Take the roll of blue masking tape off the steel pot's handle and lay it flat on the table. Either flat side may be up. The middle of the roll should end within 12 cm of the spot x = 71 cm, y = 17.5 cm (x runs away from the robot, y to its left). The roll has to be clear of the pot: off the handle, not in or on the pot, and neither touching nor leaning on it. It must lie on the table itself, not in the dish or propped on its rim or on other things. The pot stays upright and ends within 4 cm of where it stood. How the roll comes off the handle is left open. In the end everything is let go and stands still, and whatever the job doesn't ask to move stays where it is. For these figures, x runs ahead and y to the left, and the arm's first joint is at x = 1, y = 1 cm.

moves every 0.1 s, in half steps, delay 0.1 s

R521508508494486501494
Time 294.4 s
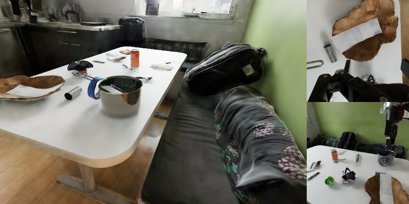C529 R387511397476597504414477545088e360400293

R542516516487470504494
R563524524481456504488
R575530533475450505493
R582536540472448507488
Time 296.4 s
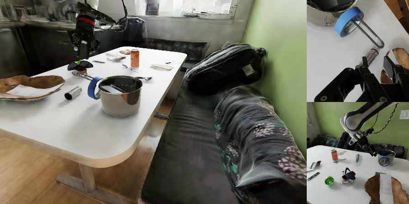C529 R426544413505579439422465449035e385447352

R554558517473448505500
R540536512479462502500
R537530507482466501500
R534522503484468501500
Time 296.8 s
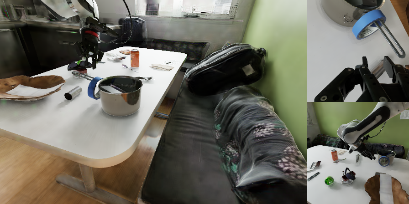C529 R432554414518572433437456436035e385460357

R535518499484468501500
R528510501488476500500
R524512503492478498500
R522512502494480499500
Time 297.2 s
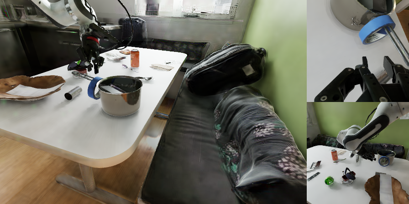C529 R435558413525568431446451432035e383464359

R522512500494480499500
R521510496494480499500
R519510496492482498500
R519510496492482498500
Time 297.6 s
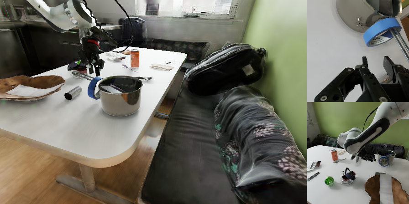C529 R437561412530566431451448430035e383465359

R519508496494482499500
R517506497496484499500
R515500499496488499500
R512494500498492498500
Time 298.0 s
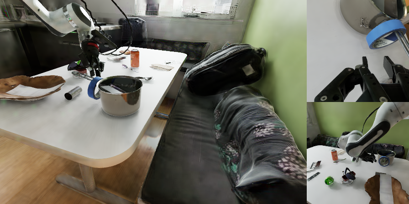C529 R438564411533564431456446428035e383465359

R511490504498494498500
R511490504500494498500
R511490504500494498500
R507490503
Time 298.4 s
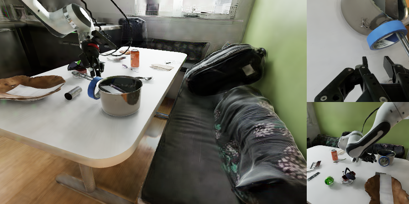C529 R438564411534564431457446428035e383465359

R504490501
R500492498
R500494498
R500496498
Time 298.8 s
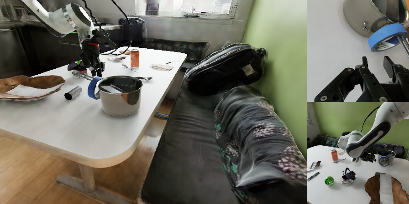C529 R439563412536564432457446427035e382464359

hold
hold
hold
hold
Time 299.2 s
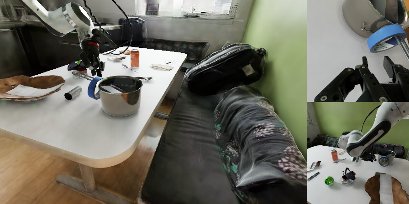C529 R439562411536564432458446427035e382463359

hold
R512510482
R523518464500502500500
R533534445500504500500
R536544432500506500500
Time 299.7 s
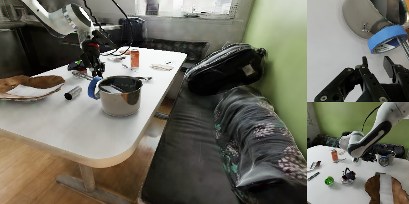C529 R441564409536563432458446427035e383463359

R525534446500506500500
R519532453502506498500
R514528460
R505518473
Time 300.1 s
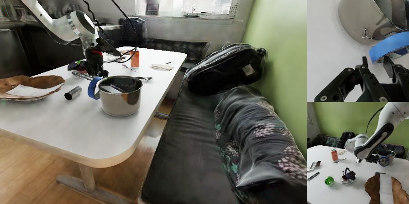C529 R446570401535563431458445428035e386461357

R505516474
R504514478
R505512483
R505510487
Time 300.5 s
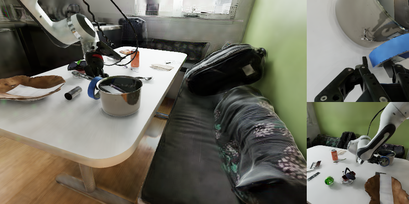C529 R447573398535563431457445428035e387459357

R503506493502504498465
R500502498502504498465
R500498500502504498468
R500496500502504498477
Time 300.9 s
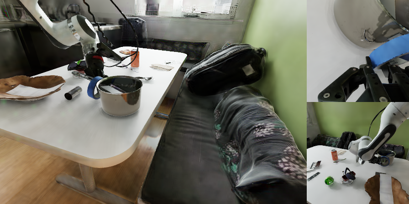C529 R447574396535563431457445428019e387459356

R500494500502504498486
R500492500502504498487
R499484504502504498487
R499478506
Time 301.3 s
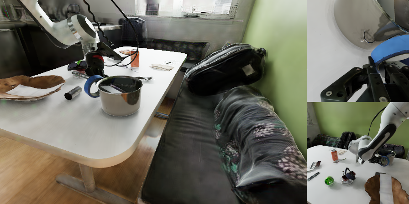C529 R448573396535563431457445428014e387459356

R497474506
R493472505
R492480500
R490486498
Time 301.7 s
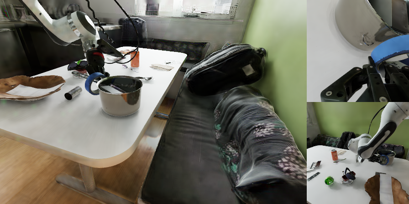C529 R448570398535564432457447427014e387457356

R489492496
R489494496
R489494496
R491494496
R491494496
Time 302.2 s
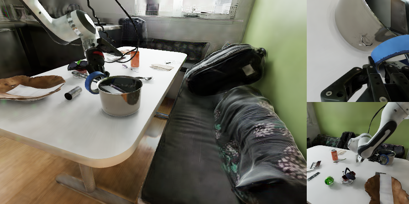C529 R448570398535564432457447427014e387457356

R493494497
R496496499
hold
hold
